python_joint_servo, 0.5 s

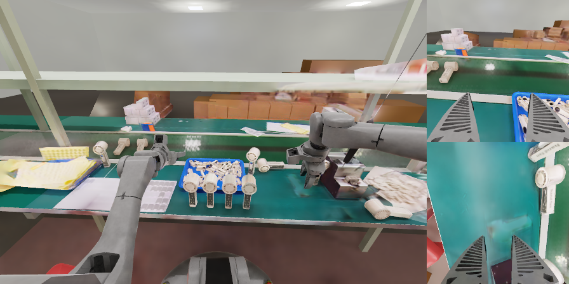R joints -13 -65 -83 -104 -14 -49 69, 348 -393 101, 30 -19 -93, 94 -11 33, 56. L joints 68 0 0 -101 -1 54 -1, 513 221 145, 90 -2 -44, -2 -100 2, 119. Base. Camera -240 26 605, 89 -2 -46, -2 -100 0
right.servo_j([-0.227, -1.132, -1.444, -1.809, -0.244, -0.859, 1.198])
right.gripper.move(0.056)
left.servo_j([1.183, -0.003, -0.002, -1.770, -0.015, 0.945, -0.011])
left.gripper.move(0.119)
base.move(0.000, 0.000, 0.000)

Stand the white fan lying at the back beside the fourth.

right.servo_j([-0.226, -1.132, -1.445, -1.809, -0.245, -0.860, 1.198])
right.gripper.move(0.057)
base.move(0.019, -0.002, 0.031)
